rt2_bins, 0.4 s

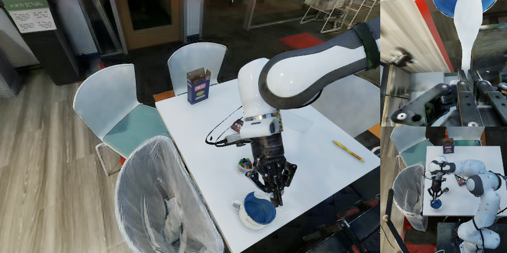R 336 291 206, -75 16 -65, -21 -98 1, 8. Camera 286 562 672, 59 -29 -76, -43 -90 2

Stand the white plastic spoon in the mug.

0 127 128 89 130 133 136 255
